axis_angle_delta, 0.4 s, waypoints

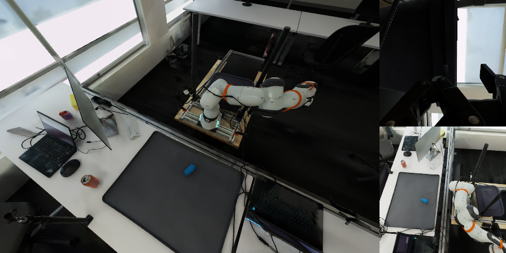R -347 286 219, 11 -99 -9, 0 -9 100, 46. Camera 689 177 1027, -49 -26 -83, -46 89 0

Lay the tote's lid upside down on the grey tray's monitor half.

position: -0.9 -4.7 -1.5; rotation: -0.98 -0.02 -0.17 5.6; gripper: 4.6
